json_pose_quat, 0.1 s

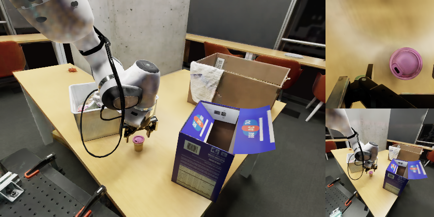R 591 -72 67, 11 22 -97, 85 -53 -2, 87. Camera 170 -432 549, 74 44 -52, 54 -84 6
{"arm": {"position": [0.591, -0.072, 0.067], "rotation": [0.069, -0.868, -0.481, -0.104], "gripper": 0.087}}

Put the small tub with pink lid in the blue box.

{"arm": {"position": [0.601, -0.069, 0.050], "rotation": [0.062, -0.867, -0.482, -0.113], "gripper": 0.086}}
